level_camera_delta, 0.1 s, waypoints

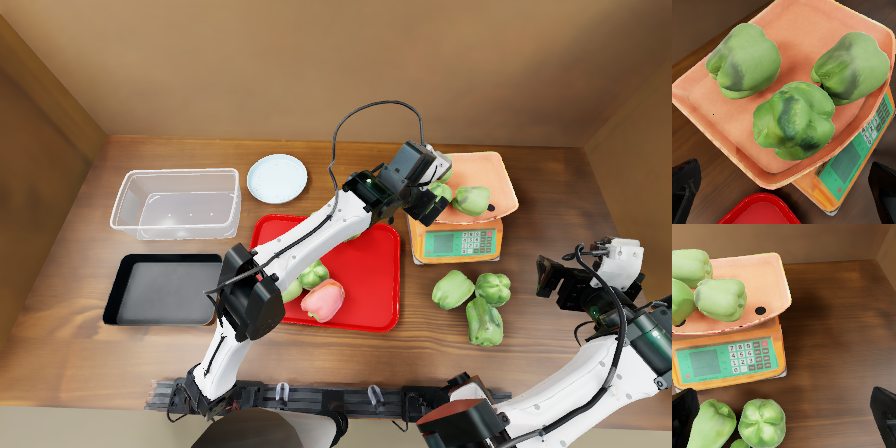R 424 563 221, 9 54 84, 99 0 -11, 95. L 192 616 417, 56 67 49, 66 -1 -75, 96. Camera 845, 0 88 48, 100 0 0

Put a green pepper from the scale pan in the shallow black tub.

R500500501500500501501 L540550530500500500501
